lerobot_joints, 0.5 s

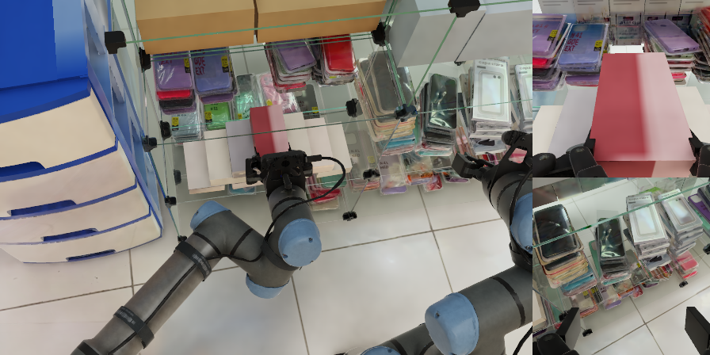R joints -76 -57 -77 -101 65 31, 317 -504 663, 60 -29 -75, -44 -90 0, 88. L joints -137 -99 -90 -31 130 -28, 489 -137 478, 87 0 -49, 0 -100 0, 65. Camera -3 -5 1527, 38 -10 -92, -16 -99 4
{"right_j1.pos": -75.7, "right_j2.pos": -57.3, "right_j3.pos": -77.5, "right_j4.pos": -100.7, "right_j5.pos": 64.8, "right_j6.pos": 31.4, "right_grip.pos": 100, "left_j1.pos": -136.8, "left_j2.pos": -98.8, "left_j3.pos": -89.7, "left_j4.pos": -30.8, "left_j5.pos": 129.8, "left_j6.pos": -28.2, "left_grip.pos": 74}

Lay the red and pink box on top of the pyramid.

{"right_j1.pos": -75.7, "right_j2.pos": -57.3, "right_j3.pos": -77.5, "right_j4.pos": -100.7, "right_j5.pos": 64.8, "right_j6.pos": 31.4, "right_grip.pos": 100, "left_j1.pos": -136.3, "left_j2.pos": -99.3, "left_j3.pos": -89.9, "left_j4.pos": -30.5, "left_j5.pos": 129.1, "left_j6.pos": -28.2, "left_grip.pos": 100}
